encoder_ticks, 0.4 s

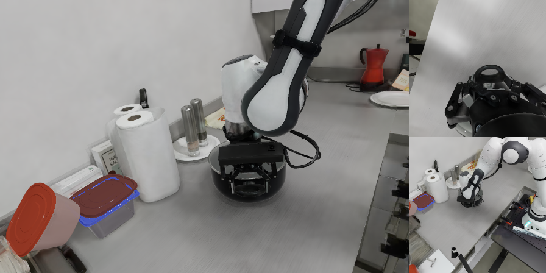R joints 20 36 -4 -123 7 156 70, 523 158 94, -5 3 -100, 86 51 -2, 83. Camera 258 596 529, 60 -66 -45, -78 -62 -13
2275,2455,2006,647,2127,3823,2843,83

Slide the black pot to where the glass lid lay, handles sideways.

2223,2448,1984,665,2197,3812,2910,43
